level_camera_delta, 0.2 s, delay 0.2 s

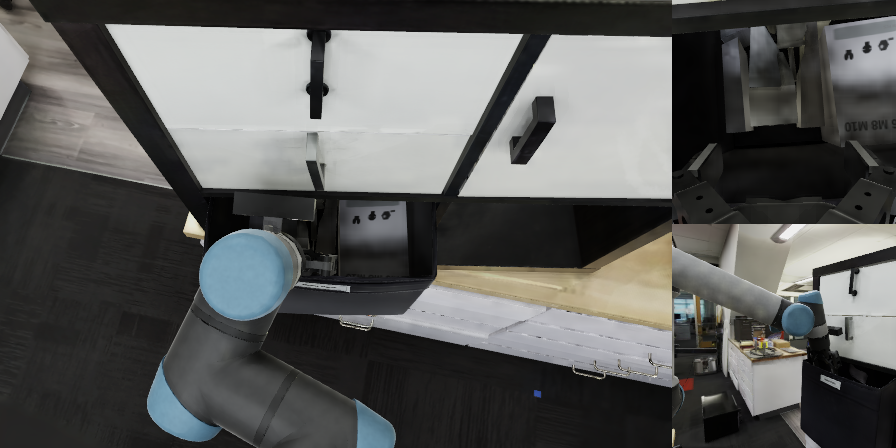R -66 704 203, 3 95 32, 100 0 -9, 85. Camera 1051, 1 94 34, 100 -1 0

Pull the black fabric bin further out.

R496511476495500500500
